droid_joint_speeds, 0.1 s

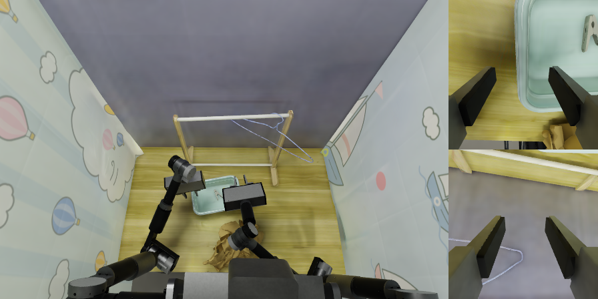R joints -84 109 32 -102 135 -81 36, 467 17 228, 81 10 -58, -17 98 -7, 32. L joints -106 -101 119 -107 -8 128 -47, 426 227 112, -10 -9 -99, 20 -98 7, 43. Camera 58 56 1307, 45 2 -89, 3 -100 -1

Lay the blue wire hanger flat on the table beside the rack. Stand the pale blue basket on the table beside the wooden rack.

[0.09, -0.01, -0.10, 0.24, -1.20, -0.01, 0.97, 0.62, -0.02, -0.02, -0.08, 0.02, -0.04, -0.01, -0.02, 0.48]
